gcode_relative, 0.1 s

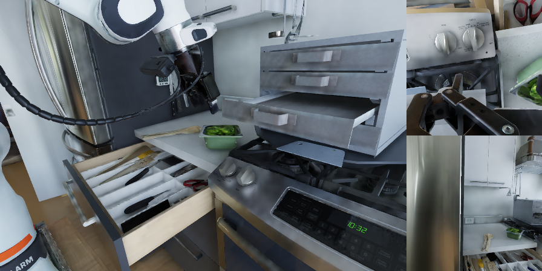R 465 -106 213, 34 -6 -94, 25 97 2, 88. Camera 60 -500 339, 66 67 -33, 69 -72 -7

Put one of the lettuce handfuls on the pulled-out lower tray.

G91 G1 X6.2 Y8.7 Z-2.5 A0.2 B0.6 C-0.9 S88.0
